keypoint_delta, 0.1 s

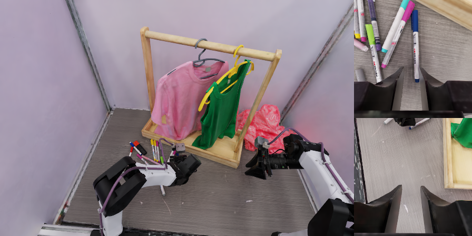R 303 675 350, -84 50 23, 33 13 93, 32. L 18 830 431, -6 66 75, 100 -1 10, 28. Camera 864, 1 73 69, 100 -1 0

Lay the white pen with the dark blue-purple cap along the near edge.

R479529518511515461490510458 L509487506501488511493493506
